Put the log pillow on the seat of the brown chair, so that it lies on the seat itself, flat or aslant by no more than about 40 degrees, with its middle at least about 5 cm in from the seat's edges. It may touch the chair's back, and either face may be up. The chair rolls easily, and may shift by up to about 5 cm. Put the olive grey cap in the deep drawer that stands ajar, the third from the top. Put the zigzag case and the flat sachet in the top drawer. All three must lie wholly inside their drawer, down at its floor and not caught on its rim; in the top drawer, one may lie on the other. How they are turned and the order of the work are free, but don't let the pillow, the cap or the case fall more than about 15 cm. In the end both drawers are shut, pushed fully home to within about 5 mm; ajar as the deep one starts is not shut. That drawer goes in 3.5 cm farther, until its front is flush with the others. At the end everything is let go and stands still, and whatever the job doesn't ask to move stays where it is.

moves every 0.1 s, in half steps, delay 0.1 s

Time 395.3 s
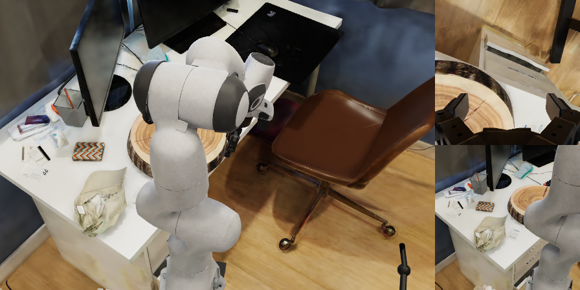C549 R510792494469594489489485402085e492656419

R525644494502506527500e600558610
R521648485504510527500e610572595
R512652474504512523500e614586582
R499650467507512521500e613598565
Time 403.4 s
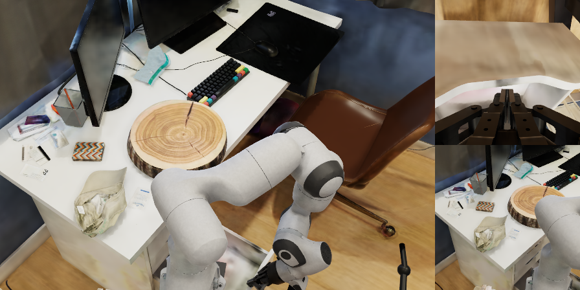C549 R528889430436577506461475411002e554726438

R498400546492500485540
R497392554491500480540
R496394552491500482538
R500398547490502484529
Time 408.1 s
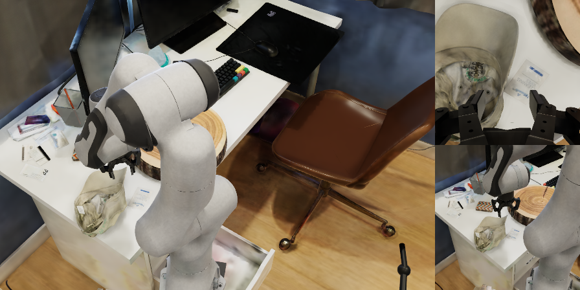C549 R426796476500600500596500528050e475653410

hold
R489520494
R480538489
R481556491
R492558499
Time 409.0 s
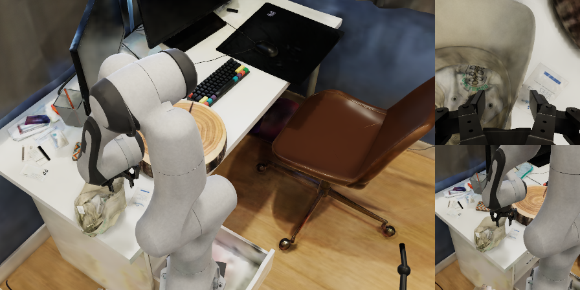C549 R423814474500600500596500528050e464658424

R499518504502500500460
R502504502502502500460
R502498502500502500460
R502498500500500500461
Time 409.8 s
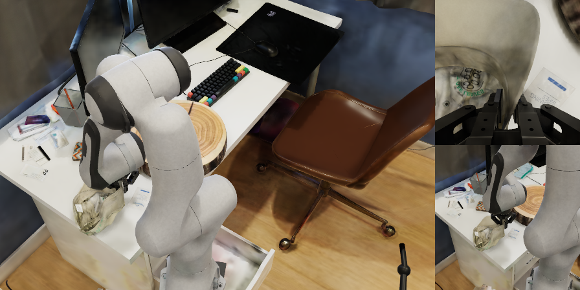C549 R423816475499600501596501528011e462659426

R502488498498500498489
R502474498498500498489
R502442498
R500420500
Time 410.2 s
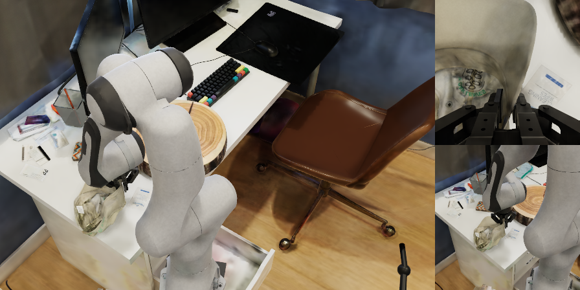C549 R423813474500600500596500528010e464658423

R500394500
R500384498
R500378498
R500380498
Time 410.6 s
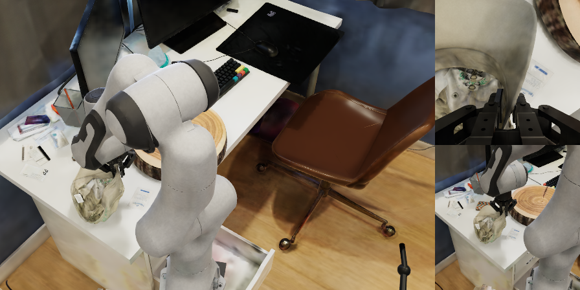C549 R424792475500600500596500527010e476652407

R498430500
R498478500
R498512500
R496506501
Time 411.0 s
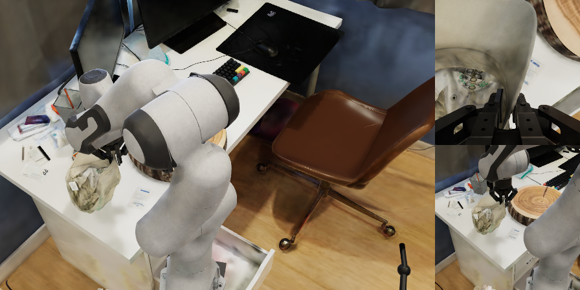C549 R424780474501600499596499527010e484652397

R496494501
hold
hold
hold
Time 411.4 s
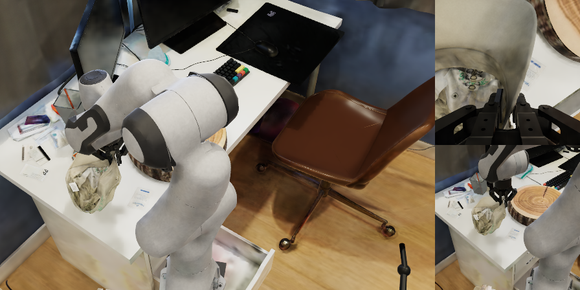C549 R423780474500600500596500528010e484652397

hold
R507502505e500500500
R526504516e500500500
R554506531498500500490e498500500
R584508542496502497490e496500501
R606510546492502497490e495500503
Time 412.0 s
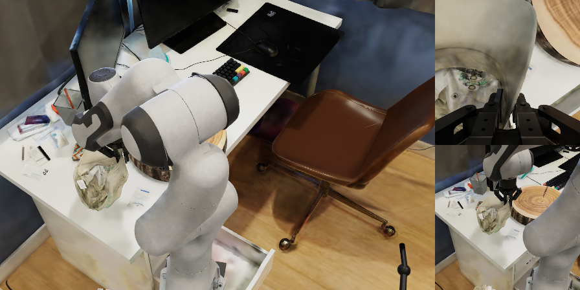C549 R433781480501600498596500527010e484652397

R625512543492502497490e493500507
R642512538490502498490e495500507
R658512528490502500490e495500507
R664512513488502502490e496500510
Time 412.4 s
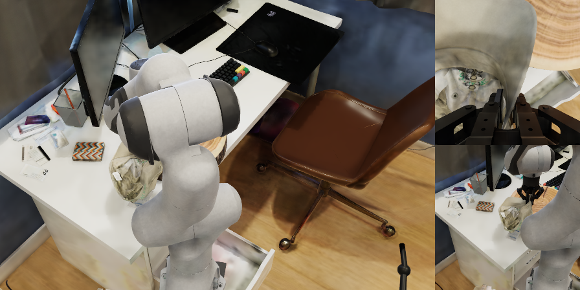C549 R458783486502600493597500525010e483651398

R665514497489502504490e496500510
R661512480489502506490e498500510
R653512466490504509490e501500508
R639510454490504509490e503500509
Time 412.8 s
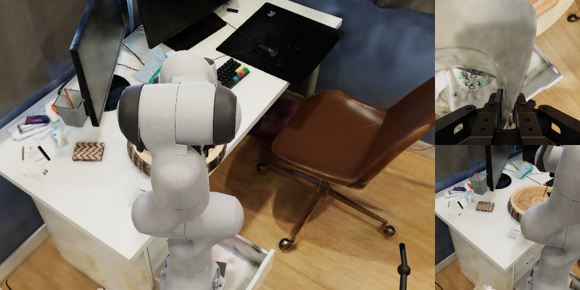C549 R496786483497599484597507522010e483651400

R624510447492502509490e503500509
R609508443494502509490e503500507
R592508444496502510490e505500505
R569506451497500508490e503500505
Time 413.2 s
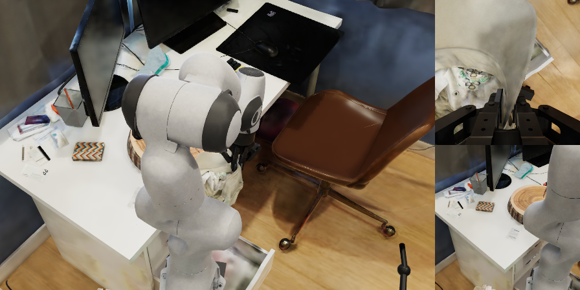C549 R520788472489598481597514519010e484652401

R545504463499500506490e503500505
R526502478e502500502
R508500491e502500502
hold
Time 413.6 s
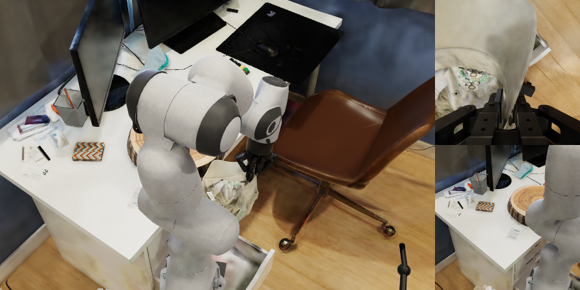C549 R526788466487597480597517519010e484652401

hold
hold
hold
R499530496
R495560493
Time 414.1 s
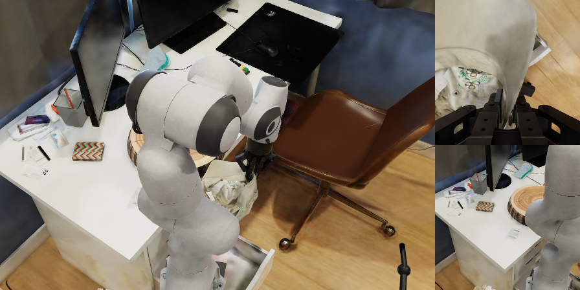C549 R526789466487597480597517519010e485652402

R493578493
R494574497
R496566499
R494568497500500502490
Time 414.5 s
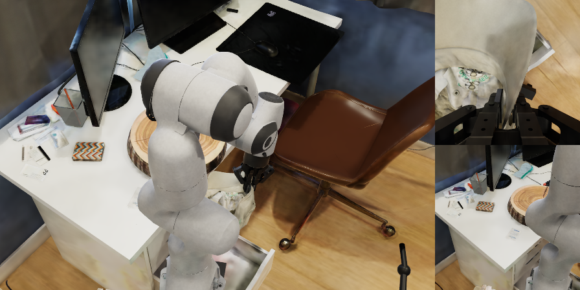C549 R524803465487597480597517519010e491653412

R493572495
R494572497
R494568499
R494570497
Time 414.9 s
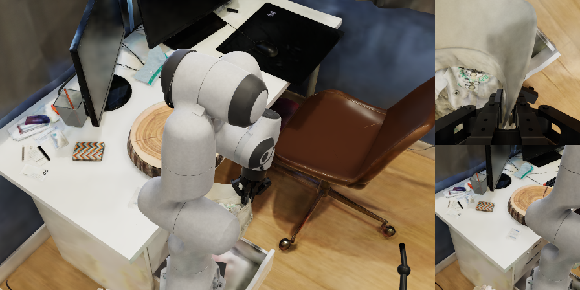C549 R523819463486597480597518519010e500659426

R494570497
R494570497
R494572497
R494572497
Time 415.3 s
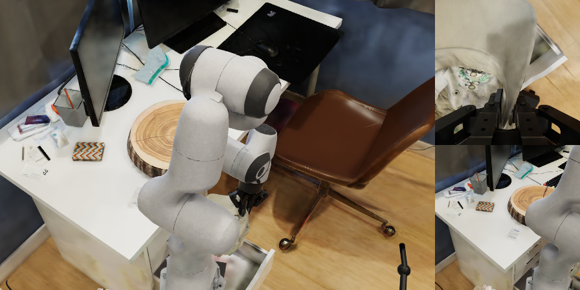C549 R521831462486597480597518519010e507666438

R494570497
R494570497
R494570497
R495570495
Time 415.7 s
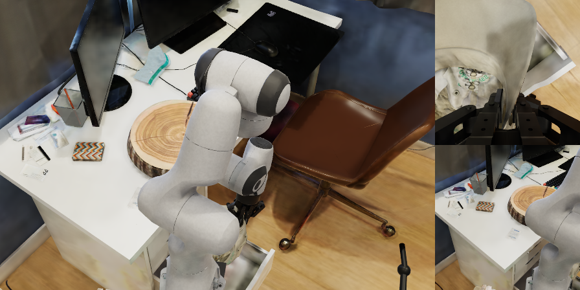C549 R520845461486597480596518519010e514677449

R493572495
R492572497
R492570497
R493572495
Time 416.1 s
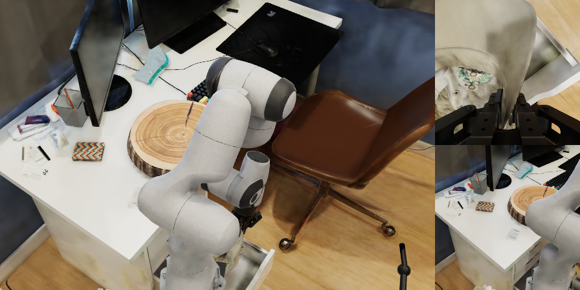C549 R518859459486597480596518519010e520691458

R493572495
R493570495
R493572495
R493572495
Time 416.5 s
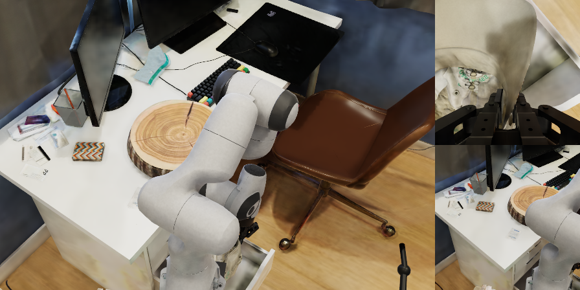C549 R517874458486597480596518519010e524708465

R491570494
R491572494
R491572494
R491572494
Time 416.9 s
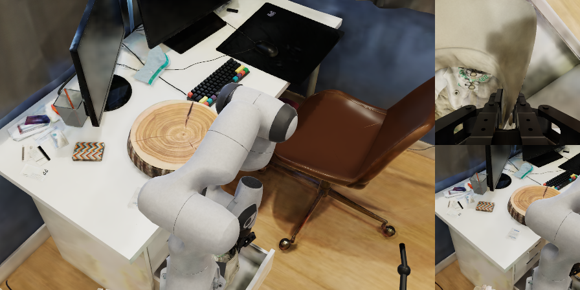C549 R515887456486597480596518519010e525721468

R489572494
R491570494
R491566494
R496542497
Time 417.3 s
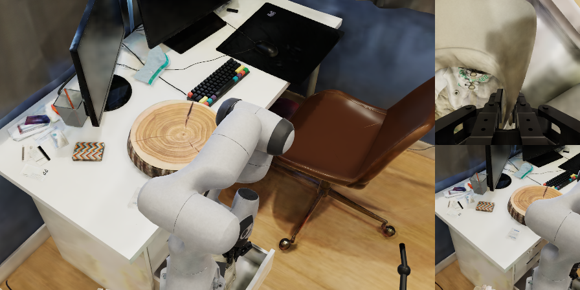C549 R512902455486597480596518519010e525736469

R496532497
R496528497
R493536495
R495532495
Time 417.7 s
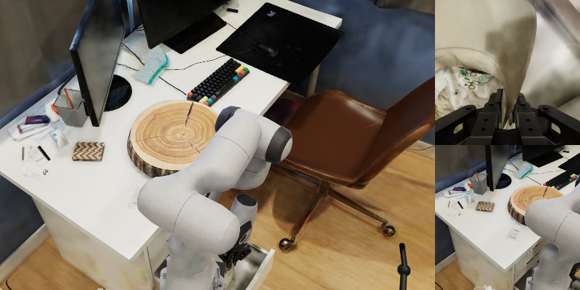C549 R512909454486597480596518519010e524743469

R498522500
R498518498
R496518497
R496518497
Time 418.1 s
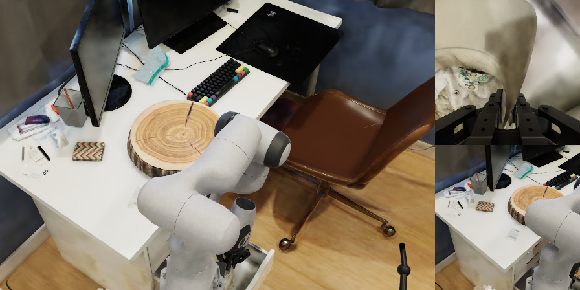C549 R511912454486597480596518519010e524747468

R498518498
R498516498
R499512496
R498508498
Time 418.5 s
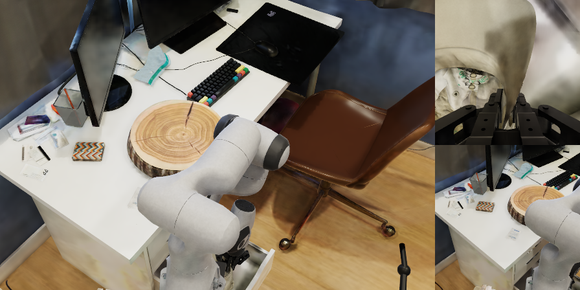C549 R511914454486597480596518519010e523749468

R498506498
R498506498
R498506498
R498504498
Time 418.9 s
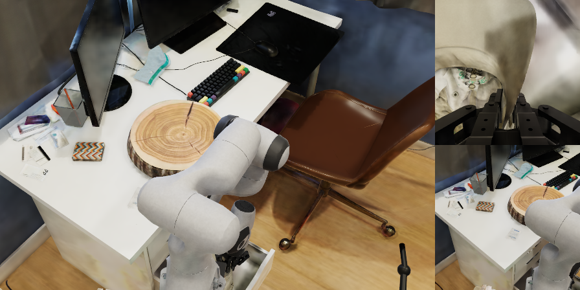C549 R511914454486597480596518519010e523749468

hold
hold
R500504500498500500530
R500502500498500500530
R500502500498500500530
